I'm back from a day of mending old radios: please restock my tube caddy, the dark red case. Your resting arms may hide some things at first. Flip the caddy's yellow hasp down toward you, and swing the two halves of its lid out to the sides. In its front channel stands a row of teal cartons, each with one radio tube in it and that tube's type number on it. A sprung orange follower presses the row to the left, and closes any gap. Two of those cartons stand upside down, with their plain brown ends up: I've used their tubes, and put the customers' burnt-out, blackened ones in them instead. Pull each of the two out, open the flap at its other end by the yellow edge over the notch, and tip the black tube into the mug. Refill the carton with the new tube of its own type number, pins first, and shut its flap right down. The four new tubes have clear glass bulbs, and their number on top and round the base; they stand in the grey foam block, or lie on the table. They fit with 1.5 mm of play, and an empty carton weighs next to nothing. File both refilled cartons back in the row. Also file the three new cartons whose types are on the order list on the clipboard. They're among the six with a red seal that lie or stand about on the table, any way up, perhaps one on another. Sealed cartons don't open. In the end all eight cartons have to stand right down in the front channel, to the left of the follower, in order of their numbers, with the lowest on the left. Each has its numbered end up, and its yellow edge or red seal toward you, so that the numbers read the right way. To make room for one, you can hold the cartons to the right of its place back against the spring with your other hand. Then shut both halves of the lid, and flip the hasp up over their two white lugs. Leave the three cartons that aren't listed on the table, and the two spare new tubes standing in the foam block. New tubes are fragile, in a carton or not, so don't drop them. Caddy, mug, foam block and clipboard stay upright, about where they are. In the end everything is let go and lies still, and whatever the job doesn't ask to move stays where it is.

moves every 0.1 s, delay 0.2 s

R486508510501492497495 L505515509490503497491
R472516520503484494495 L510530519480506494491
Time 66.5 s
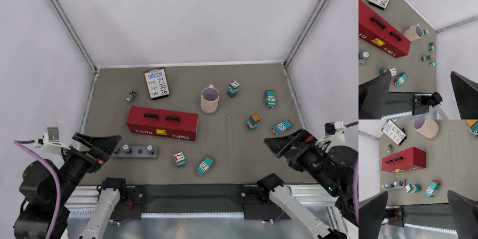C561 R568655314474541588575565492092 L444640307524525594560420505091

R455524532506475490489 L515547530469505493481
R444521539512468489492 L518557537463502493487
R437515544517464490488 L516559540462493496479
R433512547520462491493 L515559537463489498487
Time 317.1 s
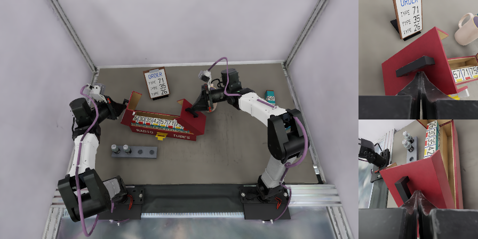C561 R498694369402521495506548587000 L433691372550527582584462462000

R481547516504510480500 L534557488485498506500
R489540514503508484500 L519550494489495507500
R496537513503507488500 L511543499492493507500
R501527512502506492500 L502537501495493505500
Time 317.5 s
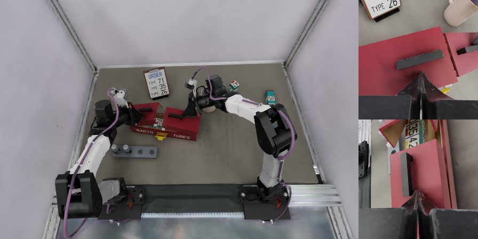C561 R489709371407536500517545588000 L451704367556539573582459460000

R502524511502505493500 L498533502497493503500
R502524510502505493500 L495524503499494502500
R502524509501505493500 L495523499496496502500
R507509510501505493500 L495523496494496503500
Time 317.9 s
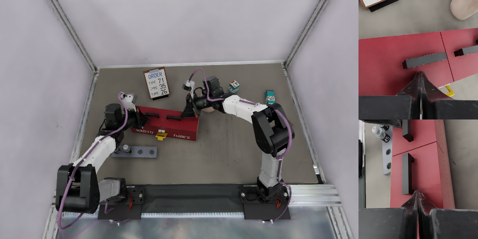C561 R488711371407538501519543588000 L454711368553542574584461462000

R512494510501505493500 L495523494492497503500
R515480511501505493500 L492508490492497503500
R518467511501504493500 L489493487492497503500
R515468509502503495500 L486479484492497503500
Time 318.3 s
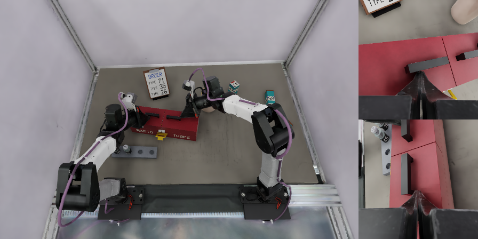C561 R488711372408539502520543588000 L454711369552539576584462462000

R511469509503503498500 L486466484493498502500
R508475506504502500500 L489468491498499502500
R505479505505502501500 L495476496
R504478507506502501500 L499490496
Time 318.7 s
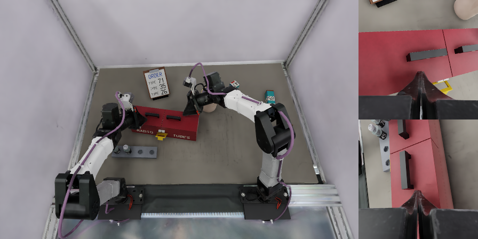C561 R491709373411545502524545586000 L451707366549546574586460468000

R504477508507502502500 L500493498
R503478508506501502500 L500490501
R501482507505501502500 L500488503503502500500
R500491505503500501500 L500487504504502500500
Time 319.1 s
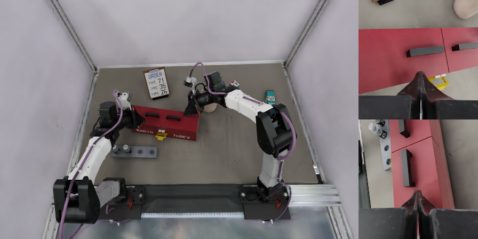C561 R492706373411545503525544586000 L450705364548548573586460469000

L500487504504501500500
R500504499 L501492502
R500504499 L501496500
R499504499 L501498500
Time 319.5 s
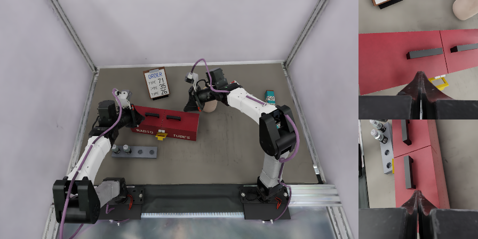C561 R492702374410543505525540588000 L450703365549547574586461468000

R499503500
R500503500
R500503500
R499503500
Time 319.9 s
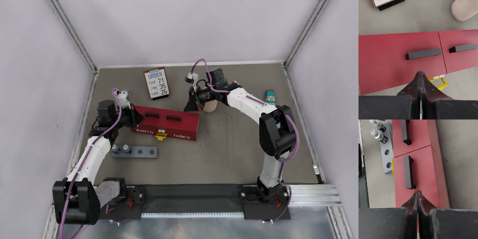C561 R492702374410544505525540588000 L450702365549546574586462467000

R499503500
R499503500
R488494493505507498500
R477485486511513496500
R470493463519513496500
R466498442526510498500
R471512437531506500500
R475523445533504501500
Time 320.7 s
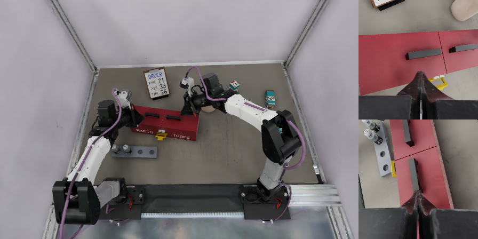C561 R487703367413548514532530590000 L450702365549546574586462467000

R476531457537503502500
R476533464540501502500
R476530477544501501500
R475526490547501501500
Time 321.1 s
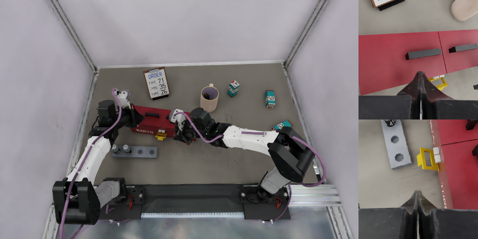C561 R480715342415548523527503596000 L450702365549546574586462467000

R478525508545505499500
R483523518543507497500
R487511527538509497500
R489502530534510498500
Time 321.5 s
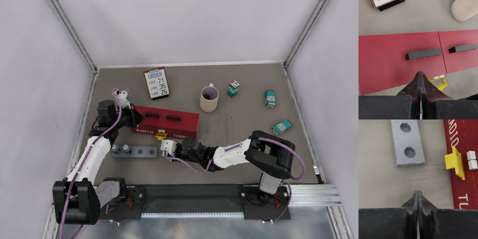C561 R472729334416542534520466592000 L450702365549546574586462467000

R489494530529509499500
R486488529525509500500
R489485520518507502500
R494486511511505503500
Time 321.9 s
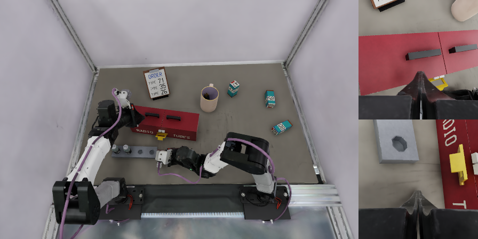C561 R470736342421537550520439577000 L450702365549546574586462467000

R497488503507503504500
R497490501504502504500
R497491499503502504500
R497493499502501504500
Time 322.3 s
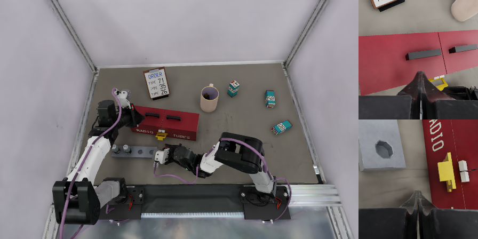C561 R469734346424532556522431569000 L450702365549546574586462467000

R497494498501501504500
R499497499
hold
R501502500
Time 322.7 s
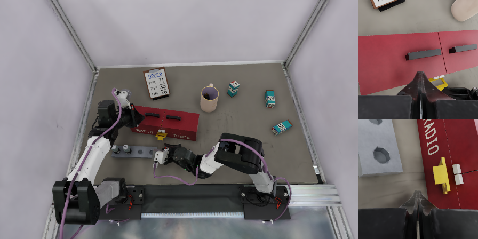C561 R468732346423528557524430567000 L450702365549546574586462467000

R502504499
R502504499
R502503499
R501503499
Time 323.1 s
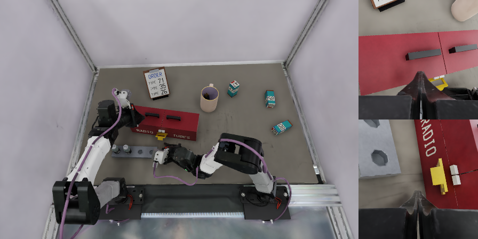C561 R467731346423527558526430567000 L450702365549546574586462467000

R501503499
R501503499
R501503499
R496502505
R492502511
R487501517499501500500
R482497521
R485495518
R492496513
R496498507
